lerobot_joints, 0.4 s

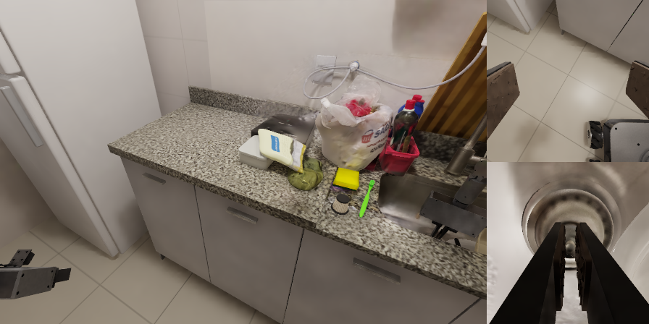R joints 122 -52 -100 -51 62 87 34, 588 -666 31, 0 0 -100, -64 -77 0, 6. L joints 111 117 -80 -145 12 88 -7, 367 459 196, 56 4 -83, 3 -100 -3, 78. Torso joints 199. Base. Camera 81 -1 716, 82 0 -58, 0 -100 -1
{"right_j1.pos": 121.8, "right_j2.pos": -51.8, "right_j3.pos": -99.6, "right_j4.pos": -50.7, "right_j5.pos": 61.7, "right_j6.pos": 87.1, "right_j7.pos": 33.9, "right_grip.pos": 8, "left_j1.pos": 111.1, "left_j2.pos": 116.9, "left_j3.pos": -80.5, "left_j4.pos": -145.2, "left_j5.pos": 12.1, "left_j6.pos": 87.6, "left_j7.pos": -7.2, "left_grip.pos": 100, "t1.pos": 199.0, "forward.pos": 0.0, "left.pos": 0.0, "turn_left.pos": 0.0}

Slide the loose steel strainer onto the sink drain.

{"right_j1.pos": 121.8, "right_j2.pos": -51.8, "right_j3.pos": -99.6, "right_j4.pos": -50.4, "right_j5.pos": 61.7, "right_j6.pos": 86.9, "right_j7.pos": 33.7, "right_grip.pos": 0, "left_j1.pos": 111.1, "left_j2.pos": 116.9, "left_j3.pos": -80.5, "left_j4.pos": -145.2, "left_j5.pos": 12.1, "left_j6.pos": 87.6, "left_j7.pos": -7.2, "left_grip.pos": 100, "t1.pos": 199.0, "forward.pos": 0.0, "left.pos": 0.0, "turn_left.pos": 0.0}
